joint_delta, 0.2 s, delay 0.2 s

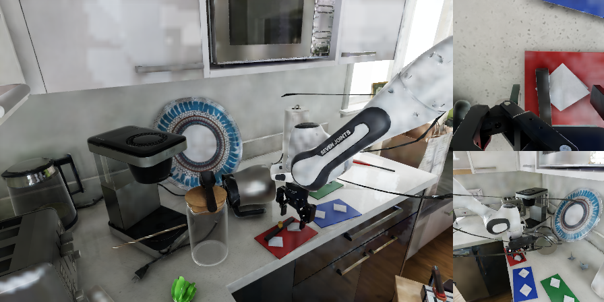R joints -20 0 0 -140 1 145 -88, 471 -174 24, 6 -3 -100, -92 39 -7, 77. Camera 281 533 576, 49 -78 -38, -85 -52 -3

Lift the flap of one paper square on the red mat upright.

R500496501494499498504499
